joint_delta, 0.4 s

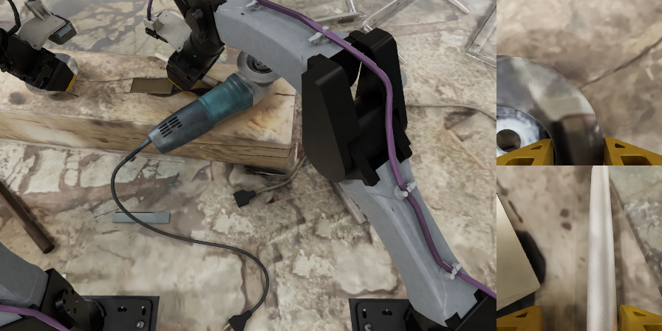R joints 37 152 139 -46 -13 -20, 476 146 162, 26 48 -84, 87 -49 0, 38. L joints 21 119 93 -50 16 50, 435 382 190, 31 -17 -93, -50 -87 -1, 24. Camera 42 0 638, 41 2 -91, 1 -100 -2

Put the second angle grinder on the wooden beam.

R495488524476513503500 L499506468531498500476
